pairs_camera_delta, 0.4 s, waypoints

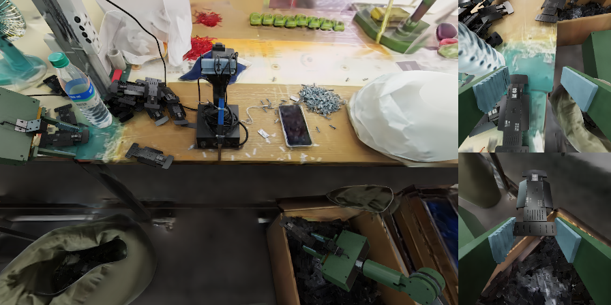R 279 307 728, -56 -4 83, 65 -63 41, 49. L -412 -29 558, 55 22 80, 12 93 -34, 70. Camera 1267, 4 -52 -85

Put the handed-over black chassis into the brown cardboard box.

R: position x=+88 y=+84 z=+94 rotation rx=-0.9 ry=+9.6 rz=+15.7 grip=-34 | L: position x=-68 y=-33 z=+9 rotation rx=+2.0 ry=-0.9 rz=-0.9 grip=-1
